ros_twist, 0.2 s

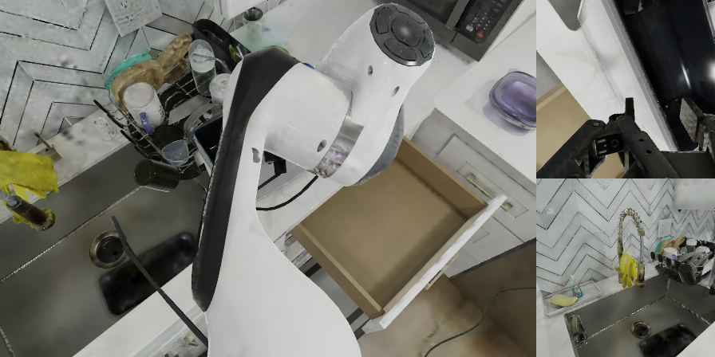R 638 -3 564, 29 26 -92, 90 25 35, 46. Camera 253 -13 1118, 44 7 -89, 16 -99 0

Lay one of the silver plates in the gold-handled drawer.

twist: {linear: {x: 0.018, y: 0.110, z: 0.029}, angular: {x: -0.15, y: -0.08, z: 0.00}}
gripper: {position: 0.046}
